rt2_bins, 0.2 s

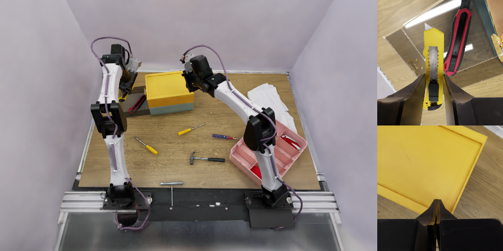R 505 47 188, 66 46 -60, 57 -82 0, 0. L 516 349 130, 35 -4 -94, -36 -93 -9, 23. Camera -156 50 961, 49 -1 -87, 0 -100 1

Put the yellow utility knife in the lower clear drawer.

0 128 128 129 128 127 128 255 129 128 128 128 128 128 255
